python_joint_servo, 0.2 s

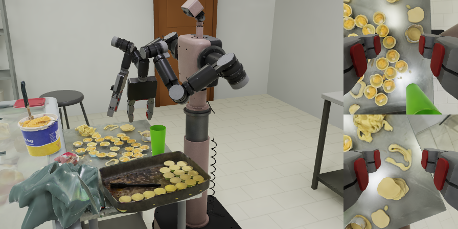R joints -27 93 -149 74 -146 106 82, 468 -227 102, 30 -10 -95, -44 -90 -4, 88. L joints -144 -101 131 -96 -53 115 18, 375 88 165, -2 -41 -91, -100 6 -1, 83. Torso joints 150. Base. Camera 816 1848 845, -31 -89 -34, -94 33 0
right.servo_j([-0.478, 1.631, -2.606, 1.286, -2.551, 1.842, 1.430])
right.gripper.move(0.088)
left.servo_j([-2.505, -1.762, 2.289, -1.678, -0.918, 2.013, 0.306])
left.gripper.move(0.083)
torso.move(0.150)
base.move(0.000, 0.000, 0.000)

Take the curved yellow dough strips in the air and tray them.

right.servo_j([-0.494, 1.606, -2.632, 1.352, -2.555, 1.843, 1.430])
left.servo_j([-2.505, -1.782, 2.303, -1.655, -0.905, 1.989, 0.314])
left.gripper.move(0.086)
